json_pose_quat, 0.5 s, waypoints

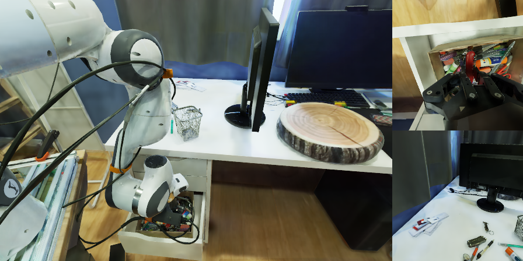R 341 156 -269, 7 5 -100, -88 47 -4, 24. Camera 311 -322 500, 23 78 -58, 96 -29 0
{"arm": {"position": [0.341, 0.156, -0.269], "rotation": [0.043, -0.515, 0.856, 0.004], "gripper": 0.024}}

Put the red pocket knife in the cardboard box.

{"arm": {"position": [0.329, 0.162, -0.289], "rotation": [0.035, -0.517, 0.855, 0.023], "gripper": 0.000}}
